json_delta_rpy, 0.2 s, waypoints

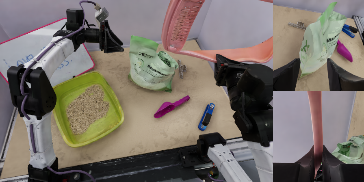R 222 -336 363, 91 -38 -14, -16 -1 -99, 9. L 449 -23 276, -5 -99 -15, -98 2 20, 50. Camera -124 1 749, 56 -9 -82, -16 -99 0

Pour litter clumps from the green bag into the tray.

{"right": {"position": {"x": -0.7, "y": -1.1, "z": 1.8}, "rotation": {"roll": -0.2, "pitch": -0.3, "yaw": -0.5}, "grip": 0.01}, "left": {"position": {"x": -1.8, "y": 6.0, "z": 9.3}, "rotation": {"roll": -1.9, "pitch": -2.6, "yaw": -2.6}}}
